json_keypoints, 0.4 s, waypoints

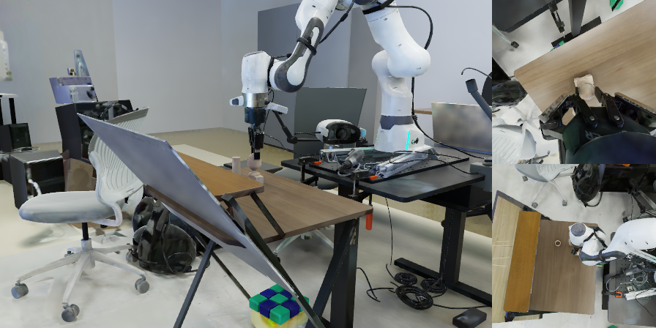R 567 -117 101, -2 0 -100, 37 93 0, 44. Camera 1327 1075 391, -50 -83 -22, -86 52 0
{"arm": {"points": [570.1, -117.0, 220.6, 555.3, -146.4, 100.8, 579.3, -86.6, 100.5]}}

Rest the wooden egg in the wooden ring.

{"arm": {"points": [572.5, -117.2, 217.8, 560.6, -147.2, 97.8, 585.1, -87.5, 97.8]}}
